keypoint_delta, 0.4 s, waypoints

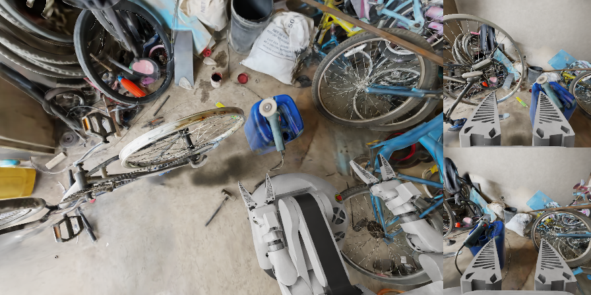R 658 787 94, -20 37 91, 97 -3 22, 119. L 139 768 3, -24 29 93, 97 -1 25, 113. Camera 1416, 0 98 19, 100 0 0

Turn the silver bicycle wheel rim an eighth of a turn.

L503514561475477503508479503
